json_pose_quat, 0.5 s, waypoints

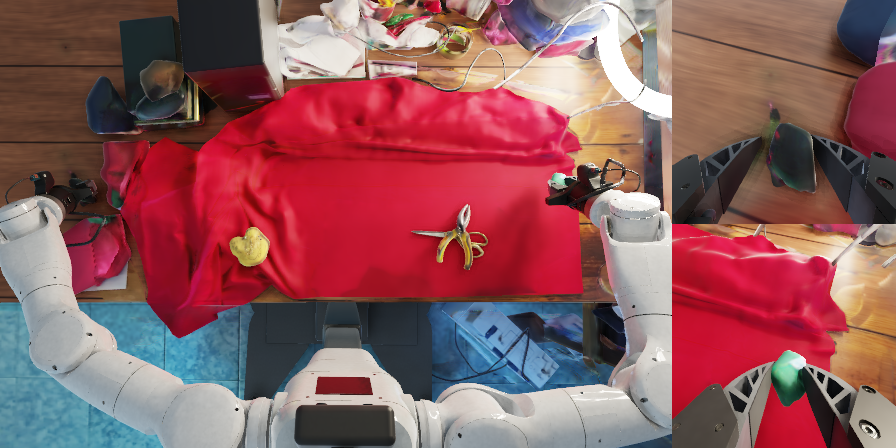R 436 -521 69, 43 12 -89, 26 -96 0, 30. L 426 690 14, 41 13 -90, 31 -95 0, 70. Camera 302 5 1123, 3 1 -100, 1 -100 -1
{"right": {"position": [0.436, -0.521, 0.069], "rotation": [0.033, -0.964, -0.129, -0.230], "gripper": 0.030}, "left": {"position": [0.426, 0.690, 0.014], "rotation": [0.035, -0.963, -0.152, -0.220], "gripper": 0.070}}

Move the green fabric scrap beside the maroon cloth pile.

{"right": {"rotation": [0.033, -0.964, -0.129, -0.231], "gripper": 0.000}, "left": {"position": [0.426, 0.690, 0.029], "rotation": [0.035, -0.963, -0.152, -0.221]}}
